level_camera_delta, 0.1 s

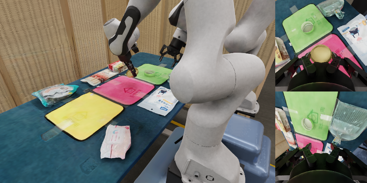R 183 392 1028, -43 89 -15, 84 33 -44, 74. L -32 432 974, 33 92 23, 37 10 -92, 74. Camera 520, 0 50 86, 100 0 0

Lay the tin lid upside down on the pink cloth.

R524506476506518479499 L491503476490504517460
